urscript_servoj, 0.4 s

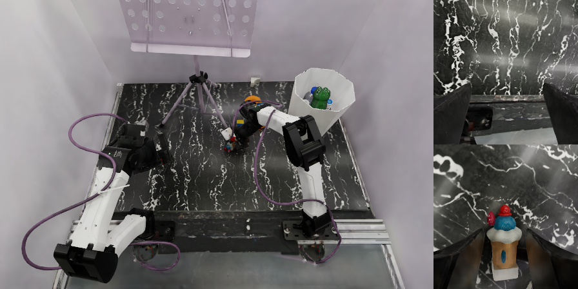R joints 26 128 93 -48 -47 -98, 360 -17 32, -25 69 -68, 83 52 23, 52. L joints -11 53 57 -61 3 -26, 201 246 189, 53 -14 -84, 19 -94 28, 92. Camera -182 25 950, 51 2 -86, 0 -100 -2
servoj([0.4544, 2.2268, 1.6232, -0.8394, -0.8280, -1.7111]) # right
rq_move(112) # right
servoj([-0.1864, 0.9182, 0.9898, -1.0606, 0.0567, -0.4538]) # left
rq_move(1) # left

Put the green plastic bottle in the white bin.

servoj([0.4506, 2.0739, 1.5615, -0.8738, -0.7614, -1.4963]) # right
rq_move(113) # right
rq_move(0) # left
